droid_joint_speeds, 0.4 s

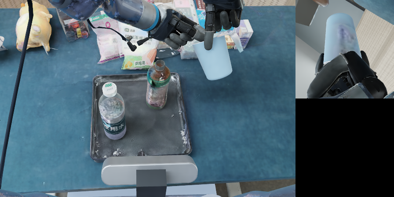R joints 100 -64 29 -66 93 85 -106, 406 -159 255, -44 34 -83, 77 -32 -55, 73, tips -32 82 122, -53 146 133, -39 71 72, -53 67 67, -67 70 56. L joints -100 -73 -7 -76 -16 -5 -25, 419 -151 259, -30 -95 0, 81 -26 -53, 34, tips 14 93 118, 36 124 145, 40 64 97, 48 68 75, 62 72 65. Camera -28 18 715, 52 -5 -85, -3 -100 4

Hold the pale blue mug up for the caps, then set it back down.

[0.00, 0.00, 0.00, 0.00, 0.00, 0.00, 0.00, 0.76, 0.000, 0.000, 0.000, 0.000, 0.000, 0.000, 0.000, 0.000, 0.000, 0.000, 0.000, 0.000, 0.000, 0.000, 0.000, 0.03, 0.04, 0.01, 0.03, 0.01, -0.08, 0.01, 0.58, 0.000, 0.000, 0.000, 0.000, 0.000, 0.000, 0.000, 0.000, 0.000, 0.000, 0.000, 0.000, 0.000, 0.000, 0.000]
